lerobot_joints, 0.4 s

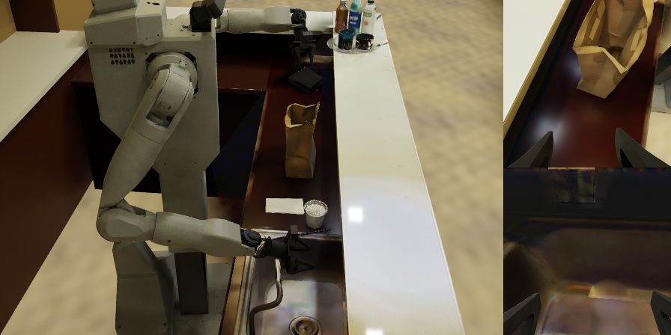R joints 34 -20 -3 106 -21 -1 -5, 425 -354 229, 95 -5 -32, -5 -100 -1, 89. L joints 20 78 -19 -81 34 0 88, 524 522 547, 9 -70 -71, -99 -12 0, 50. Torso joints -199. Base. Head -6 57. Camera 152 -1655 1495, 5 82 -56, 100 -6 0
{"right_j1.pos": 33.6, "right_j2.pos": -20.0, "right_j3.pos": -3.1, "right_j4.pos": 106.1, "right_j5.pos": -21.4, "right_j6.pos": -0.9, "right_j7.pos": -5.3, "right_grip.pos": 99, "left_j1.pos": 19.8, "left_j2.pos": 78.5, "left_j3.pos": -19.0, "left_j4.pos": -80.9, "left_j5.pos": 33.7, "left_j6.pos": 0.5, "left_j7.pos": 87.8, "left_grip.pos": 56, "t1.pos": -198.7, "forward.pos": 0.0, "left.pos": 0.0, "turn_left.pos": 0.0, "pan.pos": -6.0, "tilt.pos": 57.5}

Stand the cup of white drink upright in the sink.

{"right_j1.pos": 33.8, "right_j2.pos": -23.3, "right_j3.pos": -1.0, "right_j4.pos": 106.5, "right_j5.pos": -20.6, "right_j6.pos": 0.2, "right_j7.pos": 0.4, "right_grip.pos": 94, "left_j1.pos": 19.8, "left_j2.pos": 78.5, "left_j3.pos": -19.0, "left_j4.pos": -80.9, "left_j5.pos": 33.7, "left_j6.pos": 0.5, "left_j7.pos": 87.8, "left_grip.pos": 55, "t1.pos": -198.7, "forward.pos": 0.0, "left.pos": 0.0, "turn_left.pos": 0.0, "pan.pos": -6.0, "tilt.pos": 57.5}
